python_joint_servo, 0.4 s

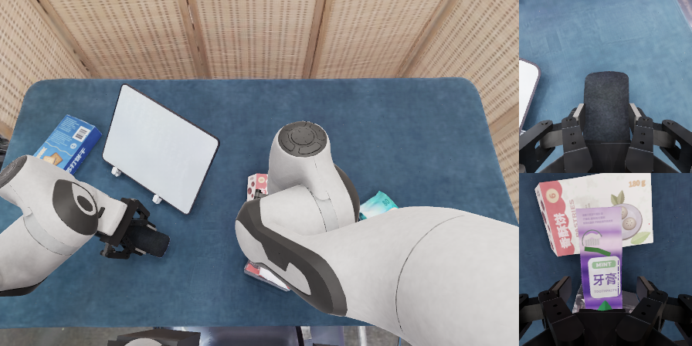R joints 13 -2 17 -151 5 145 -12, 357 -40 109, -7 1 -100, -11 -99 0, 75. L joints -15 -6 33 -165 -29 143 101, 286 284 61, -11 -39 -92, -97 24 1, 47. Camera 152 1 841, 39 3 -92, 8 -100 0
right.servo_j([0.232, -0.038, 0.298, -2.631, 0.084, 2.537, -0.218])
right.gripper.move(0.075)
left.servo_j([-0.260, -0.101, 0.572, -2.881, -0.498, 2.498, 1.771])
left.gripper.move(0.047)

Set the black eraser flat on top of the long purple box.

right.servo_j([0.202, -0.214, 0.262, -2.670, 0.160, 2.414, -0.066])
left.servo_j([-0.275, -0.275, 0.482, -2.825, -0.289, 2.264, 1.677])
left.gripper.move(0.008)
